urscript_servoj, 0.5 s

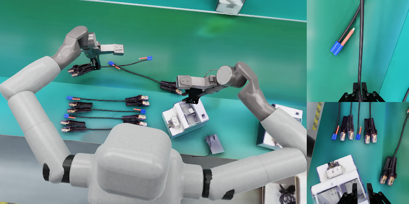R joints 103 68 -103 -113 40 28 66, 340 -150 217, -6 50 -86, 99 12 1, 17. L joints -92 40 112 -72 -26 38 -64, 507 271 72, 0 -3 -100, -97 -22 0, 6. Camera -16 -40 1217, 31 2 -95, 10 -99 1
servoj([1.7946, 1.1916, -1.7944, -1.9778, 0.7047, 0.4904, 1.1526]) # right
rq_move(192) # right
servoj([-1.6105, 0.7040, 1.9594, -1.2525, -0.4559, 0.6642, -1.1201]) # left
rq_move(233) # left

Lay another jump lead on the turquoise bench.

rq_move(191) # right
servoj([-1.6450, 0.7666, 1.9742, -1.3660, -0.4374, 0.6722, -1.1203]) # left
rq_move(255) # left
